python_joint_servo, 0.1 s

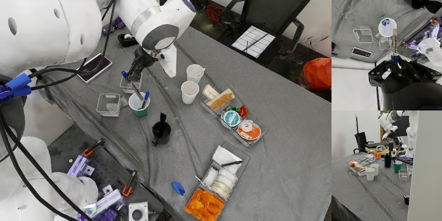R joints -30 4 31 -120 21 96 -131, 433 99 300, -41 38 -83, -81 -57 13, 17. Camera 182 -291 894, 35 29 -89, 64 -77 0
arm.servo_j([-0.532, 0.065, 0.541, -2.093, 0.369, 1.681, -2.287])
arm.gripper.move(0.017)

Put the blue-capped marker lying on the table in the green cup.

arm.servo_j([-0.553, 0.077, 0.538, -2.116, 0.415, 1.666, -2.453])
arm.gripper.move(0.000)
